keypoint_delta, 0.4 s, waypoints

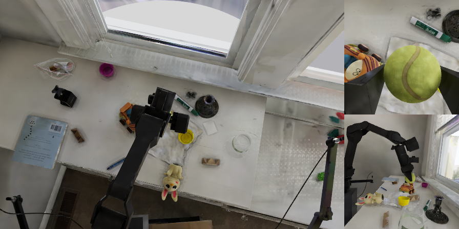R -42 942 282, 6 91 40, 98 2 -20, 55. Camera 1072, -1 96 29, 100 1 0

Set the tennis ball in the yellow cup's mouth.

R573536463543505493503504463
